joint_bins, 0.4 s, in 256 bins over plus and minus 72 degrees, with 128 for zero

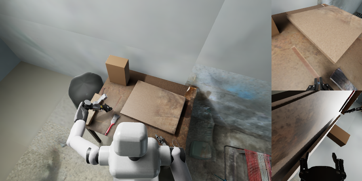R joints -65 18 11 -116 -119 -10 -30, 219 -201 80, 82 46 -34, -2 62 79, 70. L joints -35 43 43 -56 -22 8 -64, 497 237 46, 22 -69 -69, -90 -42 13, 7. Camera -148 -9 1403, 53 1 -85, 0 -100 0

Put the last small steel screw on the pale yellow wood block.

128 128 128 128 128 128 128 255 125 136 122 132 123 133 126 0
